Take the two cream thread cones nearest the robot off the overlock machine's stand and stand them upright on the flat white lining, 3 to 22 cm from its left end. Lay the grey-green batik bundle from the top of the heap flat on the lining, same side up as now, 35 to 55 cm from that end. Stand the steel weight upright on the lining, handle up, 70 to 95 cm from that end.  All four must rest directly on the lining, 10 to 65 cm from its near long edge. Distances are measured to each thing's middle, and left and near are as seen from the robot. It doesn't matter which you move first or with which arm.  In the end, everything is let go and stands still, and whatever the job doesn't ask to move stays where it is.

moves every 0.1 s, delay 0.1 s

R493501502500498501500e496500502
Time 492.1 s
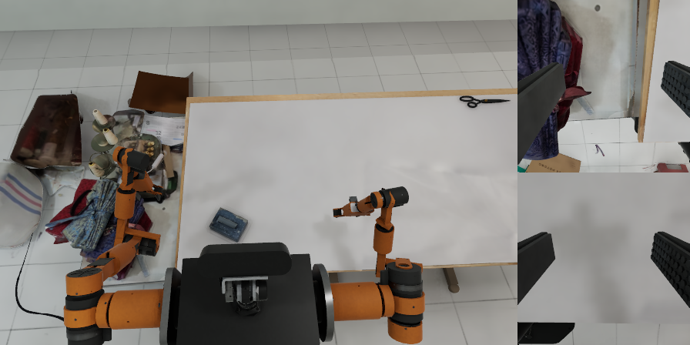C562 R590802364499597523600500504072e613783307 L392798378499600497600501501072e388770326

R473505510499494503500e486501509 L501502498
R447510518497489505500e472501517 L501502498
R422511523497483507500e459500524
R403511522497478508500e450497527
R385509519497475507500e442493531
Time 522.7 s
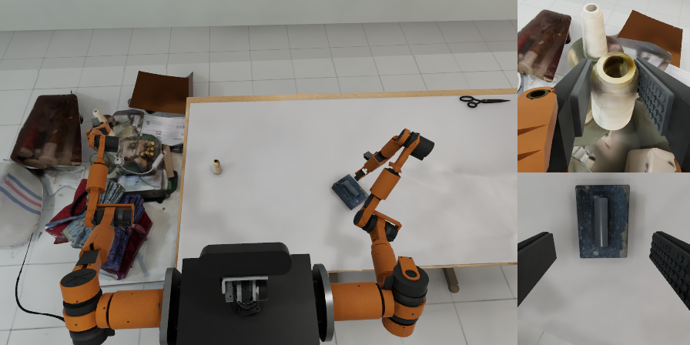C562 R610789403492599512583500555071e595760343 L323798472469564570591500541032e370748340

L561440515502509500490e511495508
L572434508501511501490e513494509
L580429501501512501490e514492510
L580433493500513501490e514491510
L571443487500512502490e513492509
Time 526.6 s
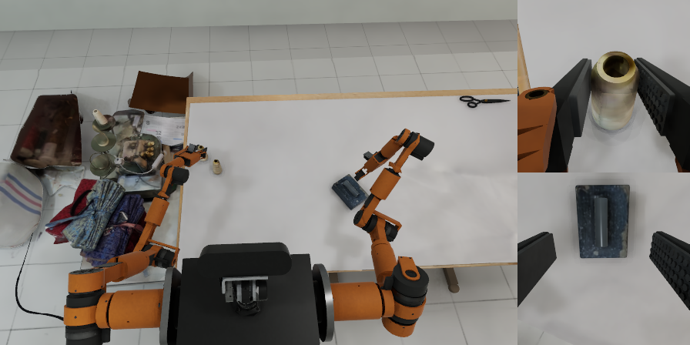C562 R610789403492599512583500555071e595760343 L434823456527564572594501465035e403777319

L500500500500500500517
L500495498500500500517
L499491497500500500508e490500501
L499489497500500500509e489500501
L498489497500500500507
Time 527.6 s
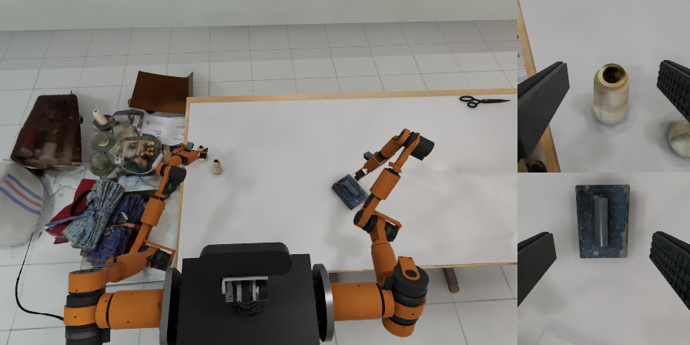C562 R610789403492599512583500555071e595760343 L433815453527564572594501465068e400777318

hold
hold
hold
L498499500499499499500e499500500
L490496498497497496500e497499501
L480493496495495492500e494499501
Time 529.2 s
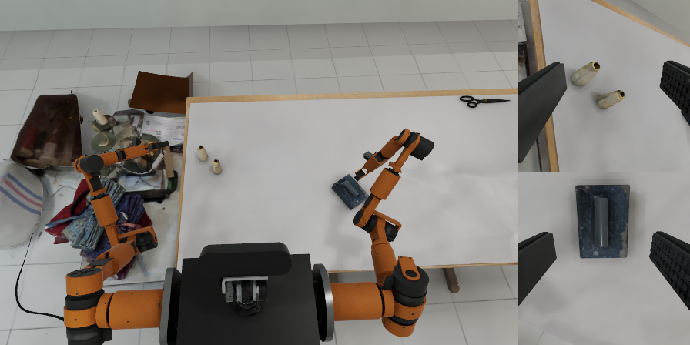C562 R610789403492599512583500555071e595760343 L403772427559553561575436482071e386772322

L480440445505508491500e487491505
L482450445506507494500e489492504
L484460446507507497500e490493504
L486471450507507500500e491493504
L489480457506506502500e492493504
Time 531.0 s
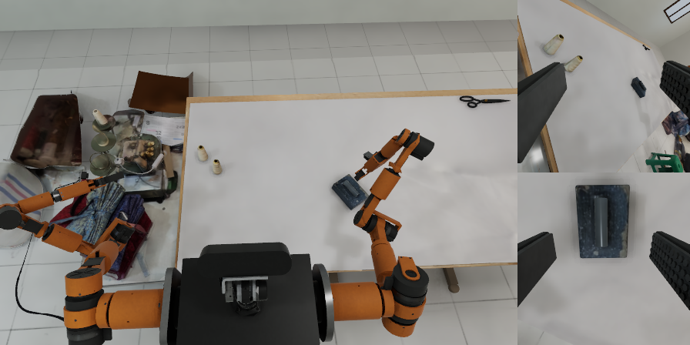C562 R610789403492599512583500555071e595760343 L379750378572537559560424475071e373771314

L416563449478473485500e475524429
L410558436480471486500e475518425
L410548427482470488500e475510424
L414534423485471491500e476502427
L423520425489475494500e478495435
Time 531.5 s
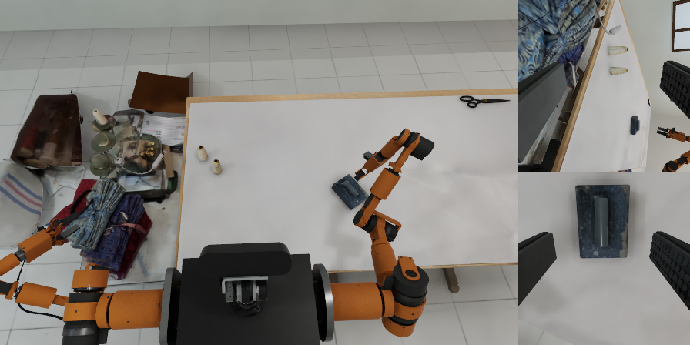C562 R610789403492599512583500555071e595760343 L335779345547543577534411530071e362780279

L437508435492479496500e481491447
L453501450494484497500e486491461
L473499470497491499500e491494478
L490499490499497500500e497498493
L498500498
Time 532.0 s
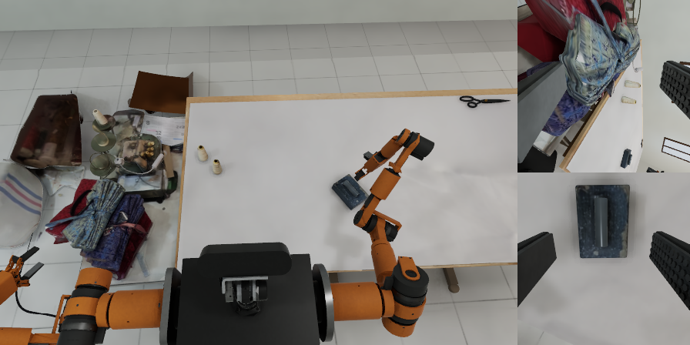C562 R610789403492599512583500555071e595760343 L311782319527549583516413547071e355777257

hold
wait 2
L501502501501501499500e501501500
L503510504505503498500e504502500
L506520507510504496500e508505499
L508527509513504493500e511506498
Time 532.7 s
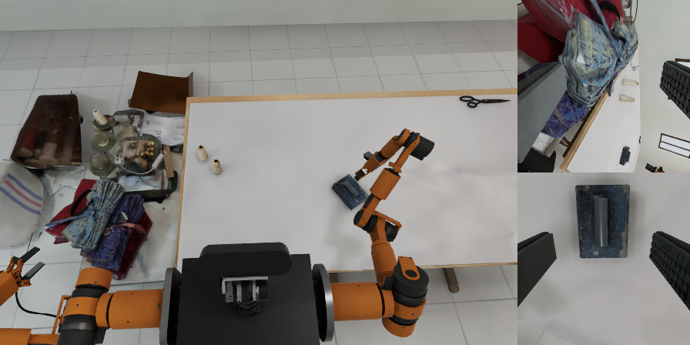C562 R610789403492599512583500555071e595760343 L311785320530544584516410541071e356778256

L510533510515504492500e511506498
L511535509516501493500e512506499
L512536508515498493500e513507499
L512534506512497494500e511506498
L510528504509497495500e508504499
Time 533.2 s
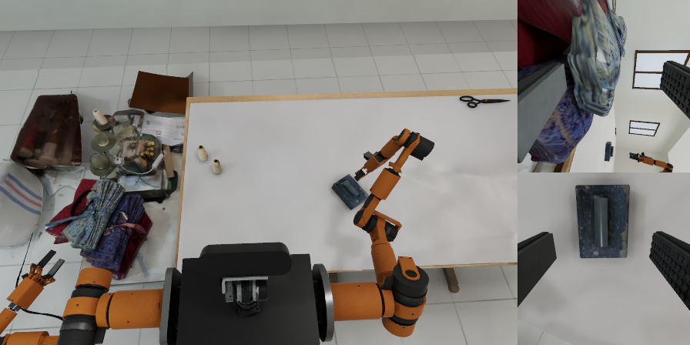C562 R610789403492599512583500555071e595760343 L316802325536516592508401514071e362781256

L506517502505497497500e505502500
L502507501e503501499
hold
hold
hold
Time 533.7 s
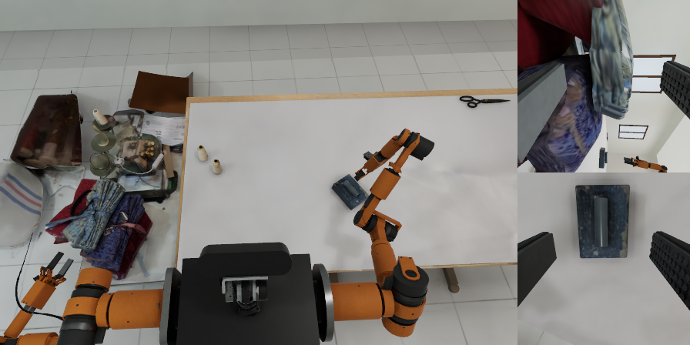C562 R610789403492599512583500555071e595760343 L319809326533508594504400508071e364782256

hold
L501501504
L503503508500501500500
L504503509
L504503509500502500500
L503504510
L503504510500501499500
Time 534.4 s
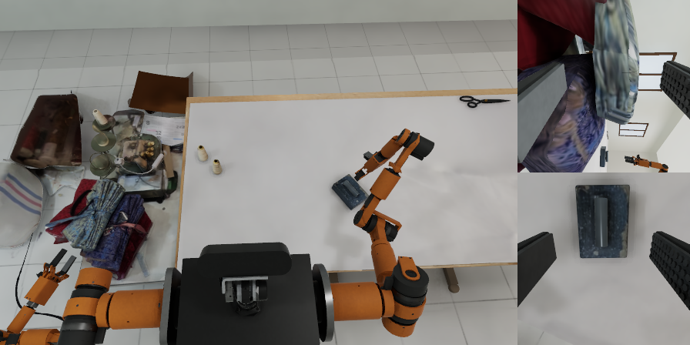C562 R610789403492599512583500555071e595760343 L320810329535509593504400508071e364782258

L504502509
L504501508
L503500508
L504501508
L504501509
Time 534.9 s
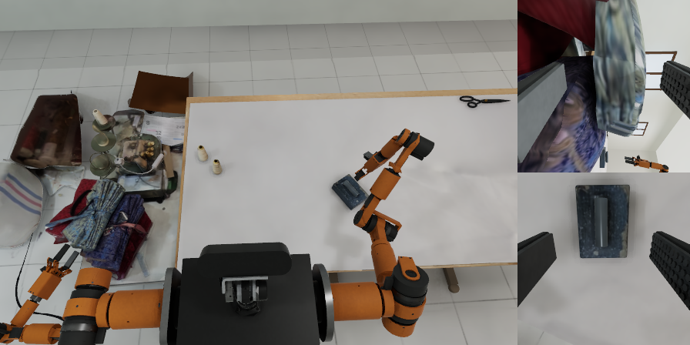C562 R610789403492599512583500555071e595760343 L321811334536508593504400507071e365783261

L504501509
L503501508
L504501508
L502500505
hold
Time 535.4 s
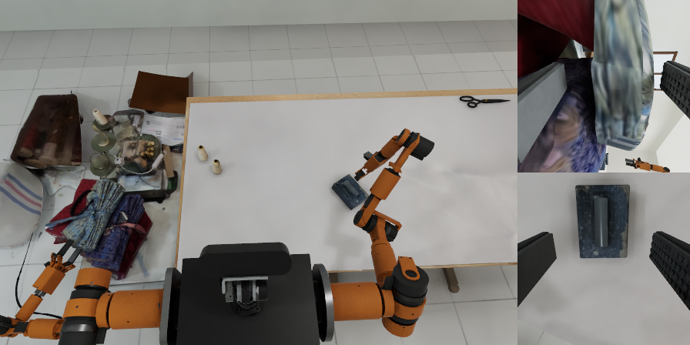C562 R610789403492599512583500555071e595760343 L323811339536508593504400507071e367784263

L500499499500500500478
L500498498500500500478
L499498498500500500460
L499499498500500500476
L499498498500500500460
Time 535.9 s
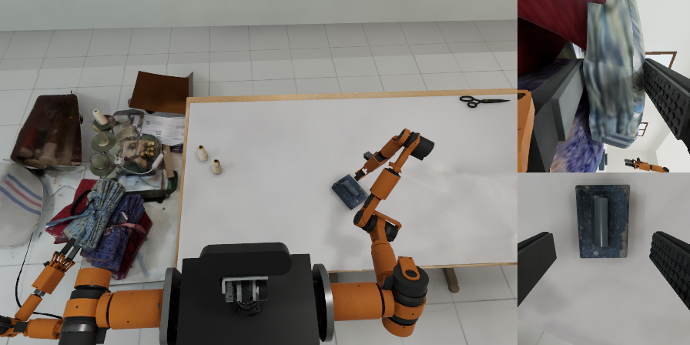C562 R610789403492599512583500555071e595760343 L323810338536508593504400507044e367784263

L499498498500500500460
L500499499500500500460
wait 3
L500494500
L500489500
L500486500
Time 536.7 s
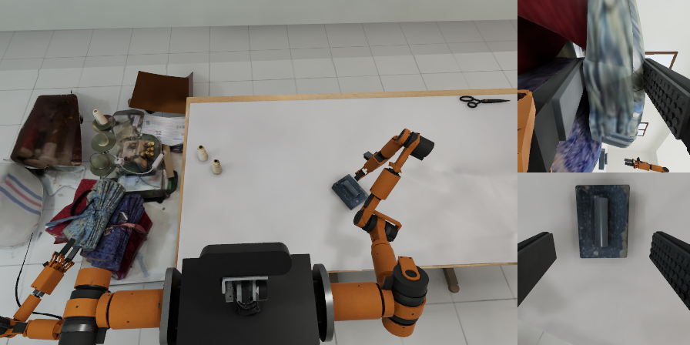C562 R610789403492599512583500555071e595760343 L323809338536509593504400508044e367784263

L500486500
L500486500
L500485500
L500486500502500500490
L500486500
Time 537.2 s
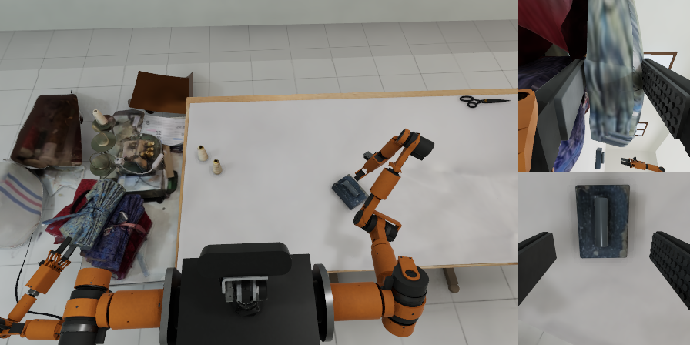C562 R610789403492599512583500555071e595760343 L323802337536509593503400508042e369785263

L500486501502500499490
L500485501
L500485500502500499490
L500485500
L500485500502500499490
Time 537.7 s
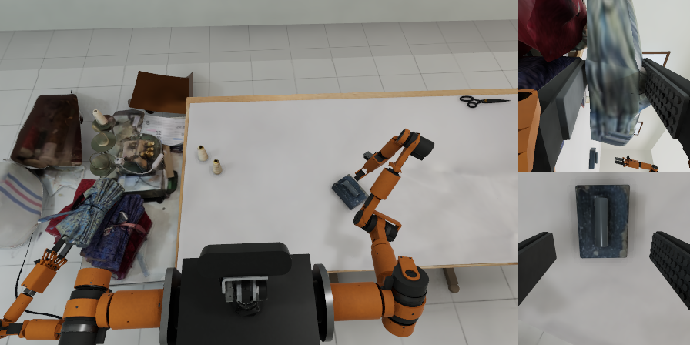C562 R610789403492599512583500555071e595760343 L323795337536506593502400505041e369785264

L500485500503500500490
L500485501
L499485501502500499490
L500485500
L500485500502500499490
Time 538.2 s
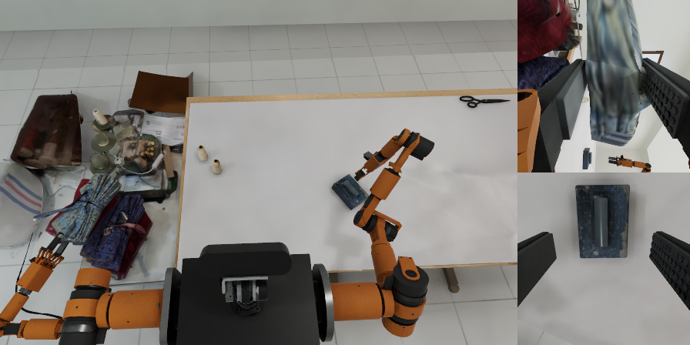C562 R610789403492599512583500555071e595760343 L323788337536502593501400502041e369785264

L499491501
L500497500
hold
hold
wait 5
L507498504501502500490e501500503
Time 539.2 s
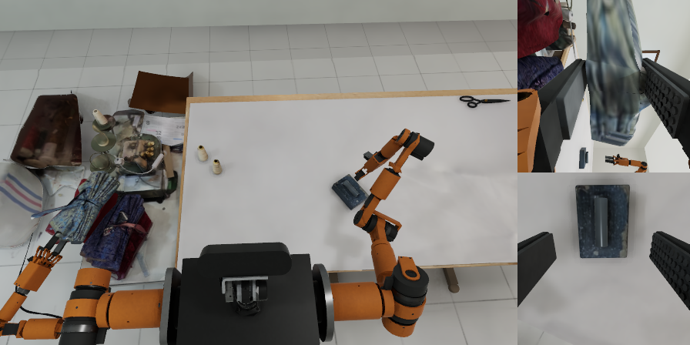C562 R610789403492599512583500555071e595760343 L324785337537500593500400501041e370785266

L529491513501508498490e507502511
L556480523500516496490e513504522
L580470528501523496490e519504532
L595465526501528497490e524503538
L604461520500531499490e527501543
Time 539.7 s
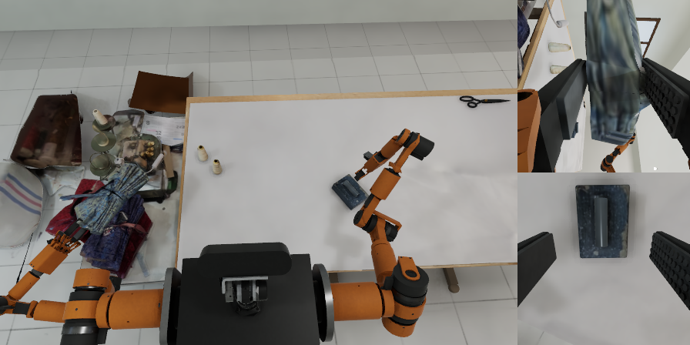C562 R610789403492599512583500555071e595760343 L350775348560498580495400501041e375786276

L603459510500531503490e528497546
L596462500500529506490e528494546
L583468493501525509490e527492542
L568474490502521510490e524490537
L547483490502515509490e517491527
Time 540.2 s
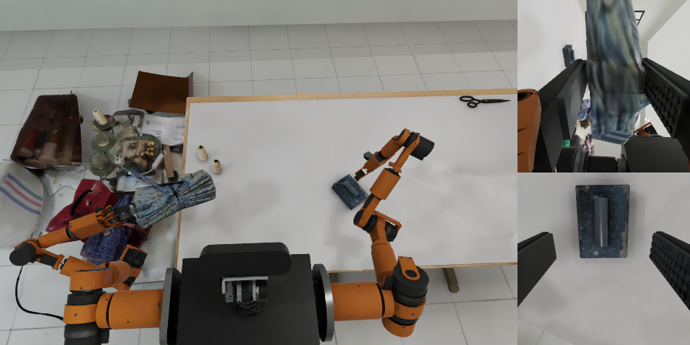C562 R610789403492599512583500555071e595760343 L400756351592507538506400504041e388784298

L527490494502508506490e511494517
L509497498500502502490e504498506
hold
hold
hold
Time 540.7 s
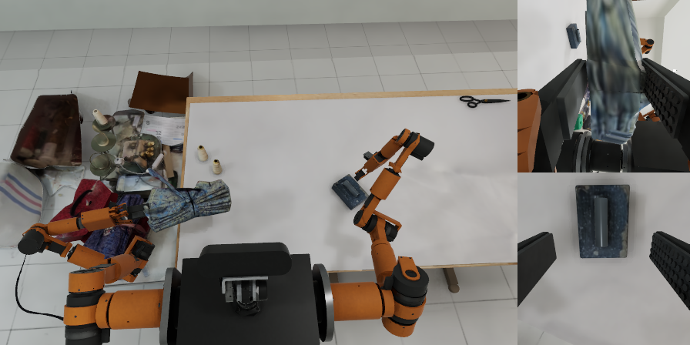C562 R610789403492599512583500555071e595760343 L410752349595513528513401502041e392782305

hold
L503500504500501499490e502500500
L510501511500502496490e507502497
L520505519499502492490e514505493
L531511528498503491490e520507489
L543520535496503490490e524507487
L554530538495502491490e528507485
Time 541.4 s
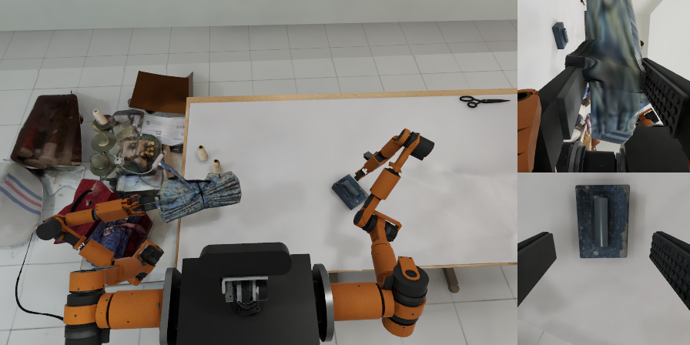C562 R610789403492599512583500555071e595760343 L420756360597502525502400503041e399784302

L568542538495502494490e532507483
L581552532496502497490e534505483
L590558522497503500490e535504482
L595561510499504503490e534502483
L594558498501504506490e533500483
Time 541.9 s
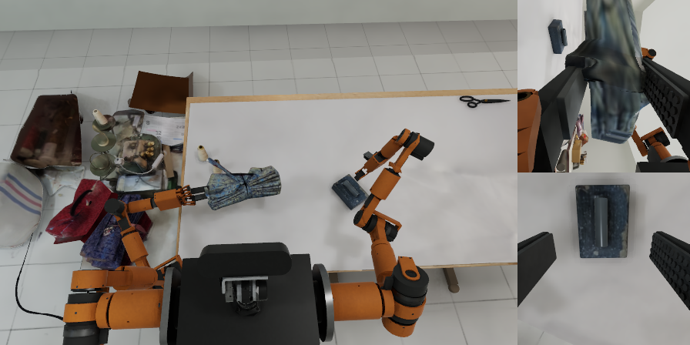C562 R610789403492599512583500555071e595760343 L460782379598498521496400507041e416786295

L587551489503505507490e530499485
L574541485504505506490e525498488
L555529485503504505490e518498491
L531515491503502503490e510499495
L512505496e504499498
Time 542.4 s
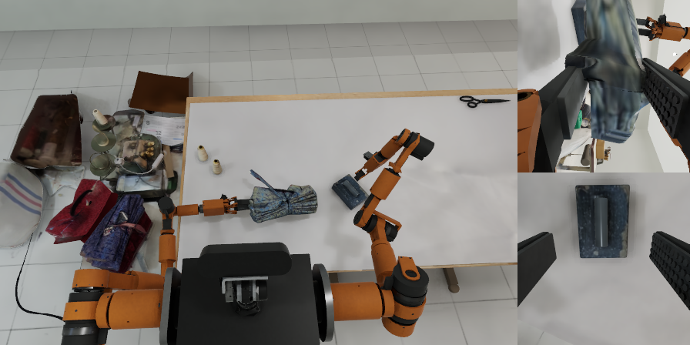C562 R610789403492599512583500555071e595760343 L497804375599508514508400502041e428786289

L502500498
hold
hold
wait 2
L500506500
L499512500
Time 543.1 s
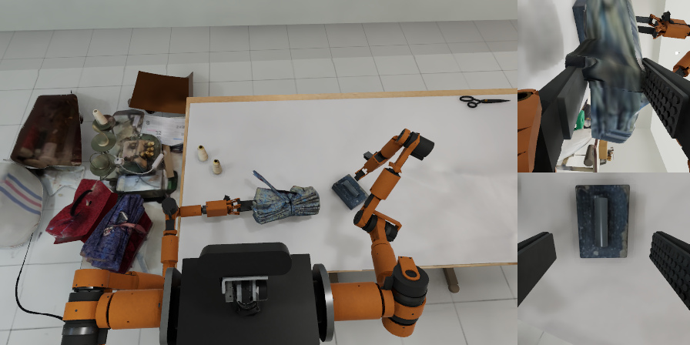C562 R610789403492599512583500555071e595760343 L499805375599508513508400501041e429786289

L499513499499500501490e478507500
L499513500e473508499
L498515499500501502490
L498514499
L498513500500500501490e480504501
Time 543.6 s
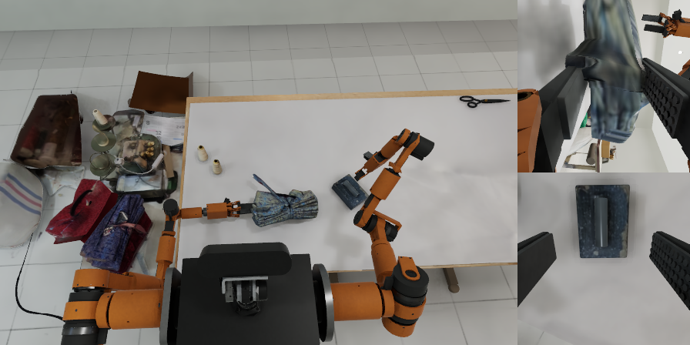C562 R610789403492599512583500555071e595760343 L499812375599510513510401501041e421788289

L498513500500500502490e476505500
L497513499500500503490
L497512499500500504490
L497511499500500504490e484502500
L496511499499500505490e480503500
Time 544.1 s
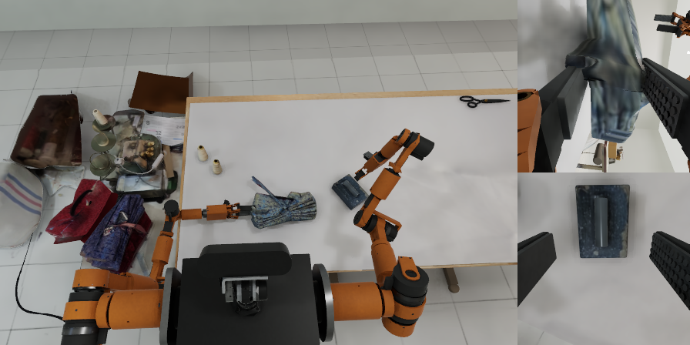C562 R610789403492599512583500555071e595760343 L498818375598515513515401501041e414789289

L496511499499500505490
L496512499500500504490
L496512499500500505490
L496512500500500505490e485501502
L498509500500500506490e484501502
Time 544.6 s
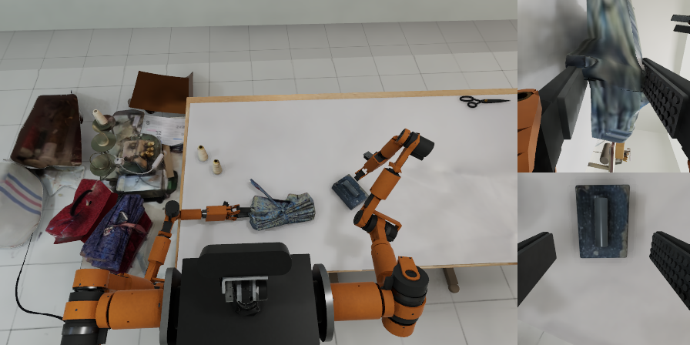C562 R610789403492599512583500555071e595760343 L496823375597523513522403503041e409790288

L498506499500500507490
L498506500501501507507
L498507500501501508500
L498507500501501508515
L498507500500500508514e490500503
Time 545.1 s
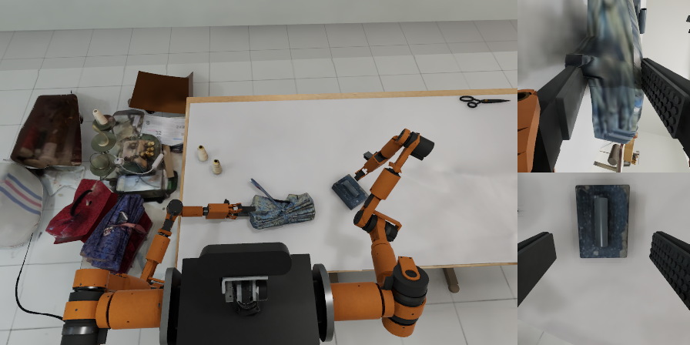C562 R610789403492599512583500555071e595760343 L496824376593533513533406505044e405790289

L497508499500500508526e489500503
L497506500500500507520
L495503500500500504514
L491500500
L491500499
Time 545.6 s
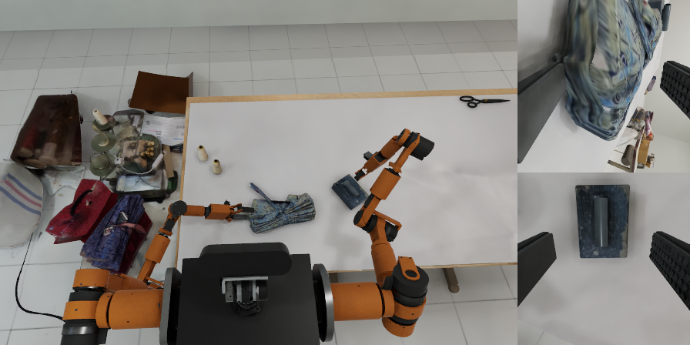C562 R610789403492599512583500555071e595760343 L495827374589543512543410505071e402790289

L492501499
L493501499
L493501499
L493501499e491500501
L496501500e493500501
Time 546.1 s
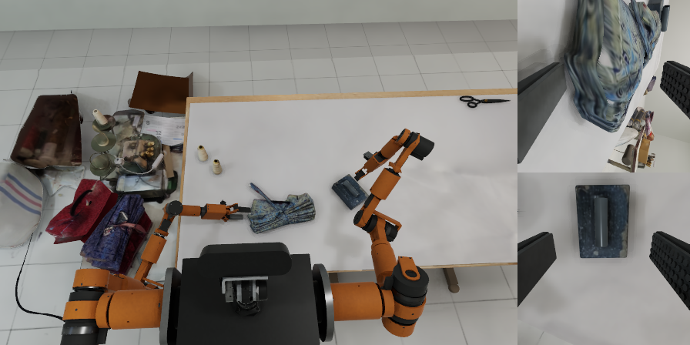C562 R610789403492599512583500555071e595760343 L491827374589543512543410505071e399790289

L496500500
L495499500
L496499499
L496499499
L496500499
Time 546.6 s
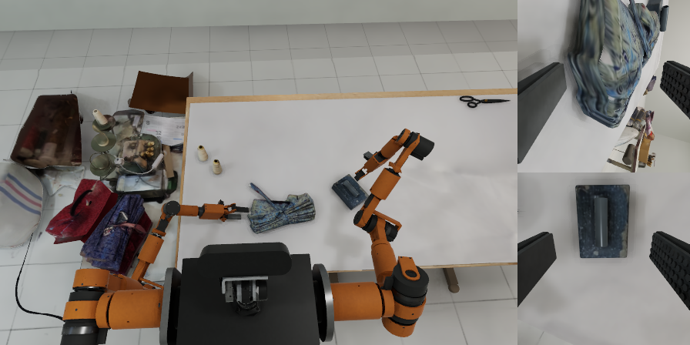C562 R610789403492599512583500555071e595760343 L489826374589543512543410504071e397790289

L497500500
L498500500
L496496499
L494491499
L496495500
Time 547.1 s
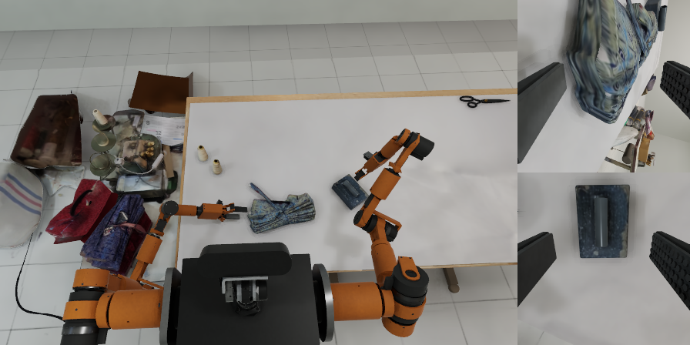C562 R610789403492599512583500555071e595760343 L487824373589543512543410505071e396790288

hold
hold
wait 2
L494487501e495499502
L482455502e485497506
L473435499e478495508
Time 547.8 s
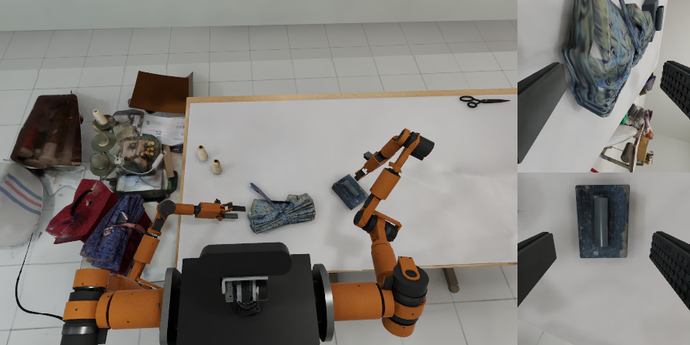C562 R610789403492599512583500555071e595760343 L486821373589544512543410505071e394790288

L477449496e481496506
L490480497e491498503
L498497499
hold
hold
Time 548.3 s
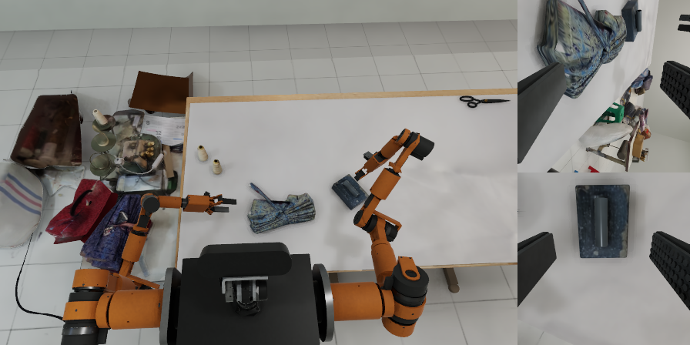C562 R610789403492599512583500555071e595760343 L478801372589543512543410505071e388789291

hold
hold
hold
hold
hold
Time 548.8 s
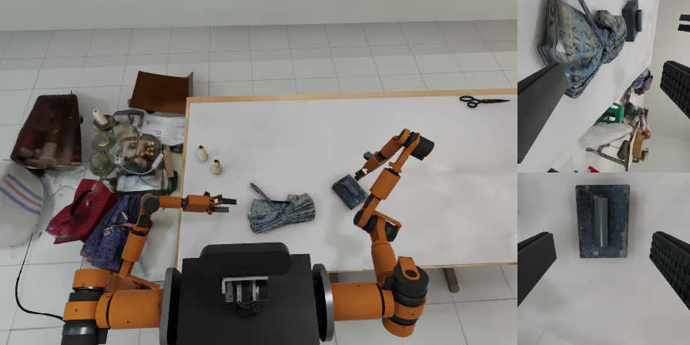C562 R610789403492599512583500555071e595760343 L478801372589543512543410505071e388789291

hold
hold
hold
hold
hold
